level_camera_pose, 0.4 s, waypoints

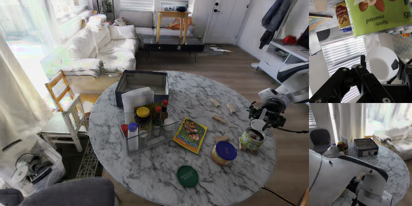R 483 466 452, -75 20 -63, 58 -24 -78, 46. Camera 604, 4 63 78, 100 -6 0
R621617363425520437558476422046

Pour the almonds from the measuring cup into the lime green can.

R622612364443564448536462415007
